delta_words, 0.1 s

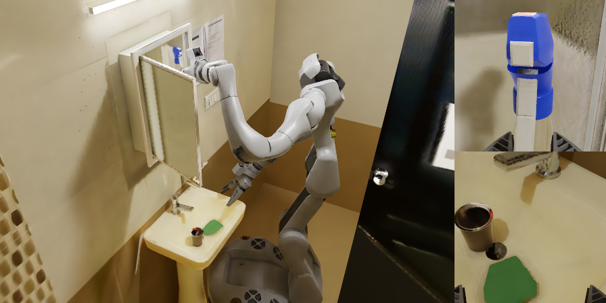R -8 1427 1641, -67 71 -22, -31 0 95, 99. L -205 679 1592, -53 32 78, 82 -1 57, 30. Camera 1474, 0 56 83, 100 0 0

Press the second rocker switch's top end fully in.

R right 0 open 1 L left 19 up 4 away 29 tipleft 1 close 30
